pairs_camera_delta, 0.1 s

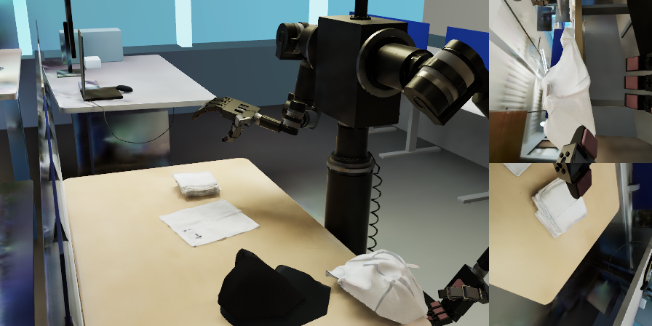R -98 -122 2352, -87 46 -19, -36 -31 88, 117, tips -37 84 167, 69 210 227, 65 238 202, 65 257 170. L 591 418 1730, -54 49 -68, 68 -22 -70, 94, tips -28 -95 162, 11 -194 197, 6 -219 172, 4 -236 141. Camera 948, 0 -94 -34

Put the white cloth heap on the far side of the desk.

R: thumb thumb_x=+0 thumb_y=+0 thumb_z=+0 index index_x=-1 index_y=+0 index_z=+0 middle middle_x=+0 middle_y=+0 middle_z=+0 ring ring_x=-1 ring_y=+0 ring_z=+0 | L: position x=-6 y=-4 z=-2 rotation rx=+0.2 ry=-1.2 rz=-2.6 grip=-1 thumb thumb_x=+0 thumb_y=+0 thumb_z=-1 index index_x=-1 index_y=+0 index_z=+0 ring ring_x=+0 ring_y=+0 ring_z=+0
